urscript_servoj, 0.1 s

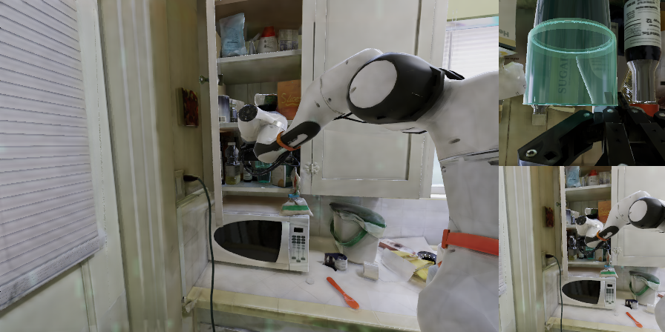R joints -27 16 25 -89 -71 144 75, 807 -144 508, 71 -55 -45, 60 80 -2, 6. Camera 14 369 552, 85 -51 -11, -52 -86 -1
servoj([-0.4785, 0.2768, 0.4404, -1.5490, -1.2423, 2.5215, 1.3156])
rq_move(238)

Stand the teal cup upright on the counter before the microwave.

servoj([-0.4782, 0.2738, 0.4419, -1.5469, -1.2247, 2.5152, 1.2909])
rq_move(255)
